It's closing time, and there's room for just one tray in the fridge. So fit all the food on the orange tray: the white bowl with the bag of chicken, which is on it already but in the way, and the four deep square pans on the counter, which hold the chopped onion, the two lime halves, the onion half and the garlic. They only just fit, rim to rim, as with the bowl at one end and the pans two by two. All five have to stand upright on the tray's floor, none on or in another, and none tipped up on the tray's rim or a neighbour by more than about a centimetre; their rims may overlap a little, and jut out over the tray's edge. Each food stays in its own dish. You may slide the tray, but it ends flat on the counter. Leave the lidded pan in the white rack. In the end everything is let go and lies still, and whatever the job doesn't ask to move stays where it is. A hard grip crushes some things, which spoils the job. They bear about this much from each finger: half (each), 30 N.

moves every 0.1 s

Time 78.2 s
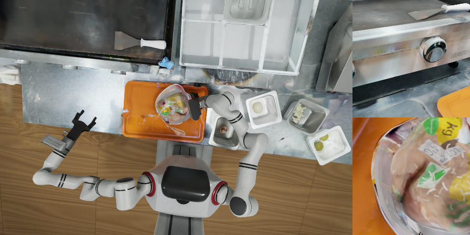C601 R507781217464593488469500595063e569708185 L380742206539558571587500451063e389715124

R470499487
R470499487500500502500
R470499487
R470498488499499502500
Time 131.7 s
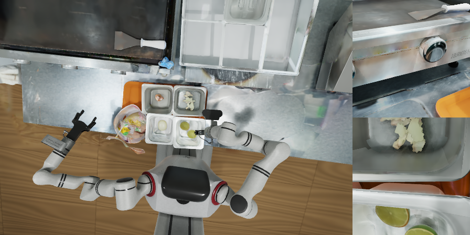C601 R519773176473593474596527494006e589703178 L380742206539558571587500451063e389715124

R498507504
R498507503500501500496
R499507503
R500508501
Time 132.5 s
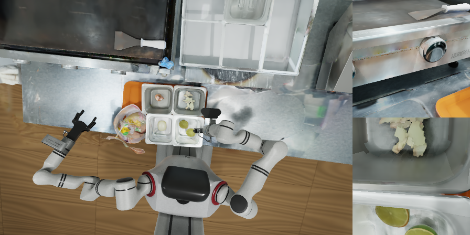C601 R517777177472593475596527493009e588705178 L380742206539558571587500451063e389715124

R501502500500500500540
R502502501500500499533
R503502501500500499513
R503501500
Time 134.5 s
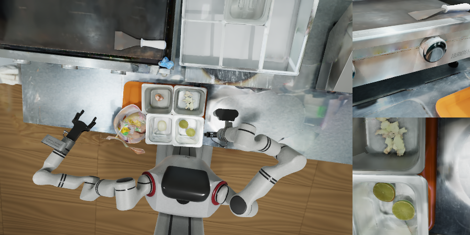C601 R533746180477594474597522493046e595686178 L380742206539558571587500451063e389715124

R514478498
R506489499
R501496500
hold
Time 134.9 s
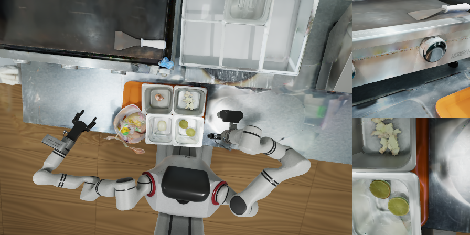C601 R536743180478594474597521492046e597682177 L380742206539558571587500451063e389715124

hold
R498499500
R498499500
hold
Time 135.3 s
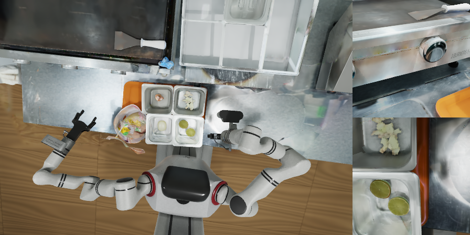C601 R535742180478594474597521493046e596682177 L380742206539558571587500451063e389715124

hold
hold
hold
hold
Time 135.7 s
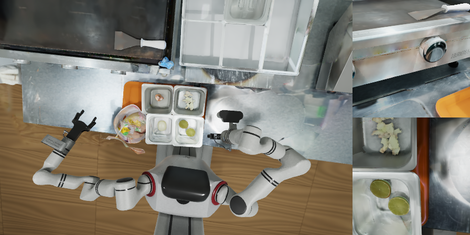C601 R535742180478594474597521493046e596682177 L380742206539558571587500451063e389715124

hold
hold
hold
hold
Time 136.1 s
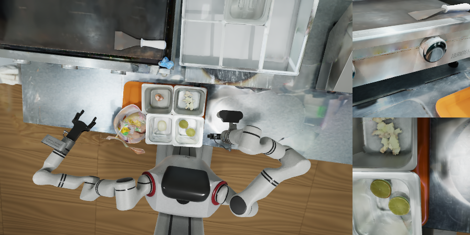C601 R535742180477594474597521493046e596682178 L380742206539558571587500451063e389715124

done
